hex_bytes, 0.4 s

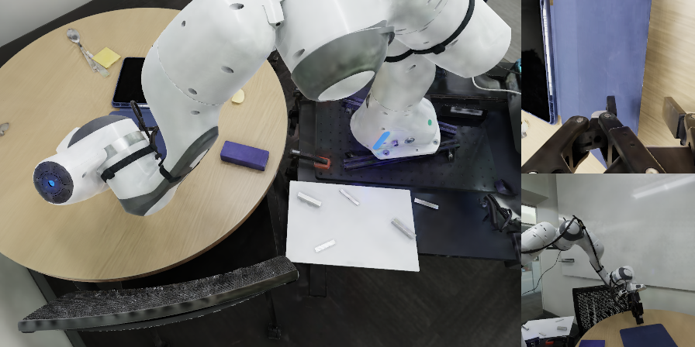R -314 776 438, 2 81 59, -1 59 -81, 48. Camera 848, 0 89 46, 100 0 0

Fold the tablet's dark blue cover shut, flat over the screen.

8057668FA7FC7FE80A99E
